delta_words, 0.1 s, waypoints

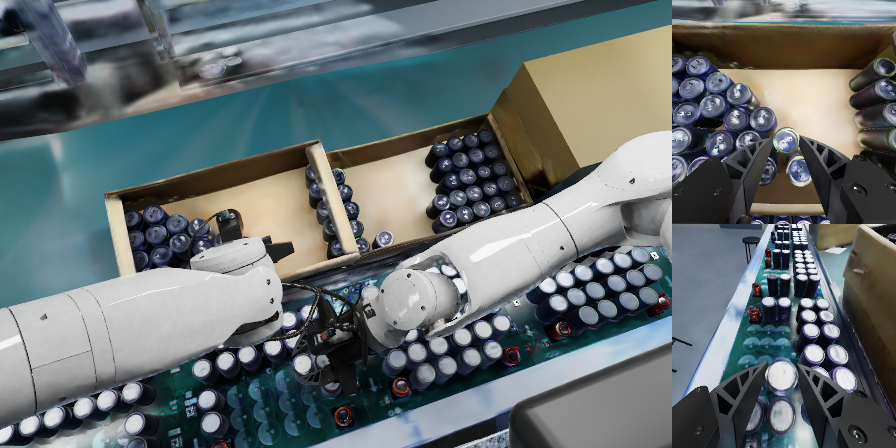R -53 738 121, -69 69 -22, -31 0 95, 35. L -149 649 285, -18 82 54, 95 0 32, 42. Camera 834, 0 89 46, 100 0 0

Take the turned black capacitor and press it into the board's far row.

R down 13 tipaway 0 close 35 L left 1 down 1 away 1 tipaway 0 close 1
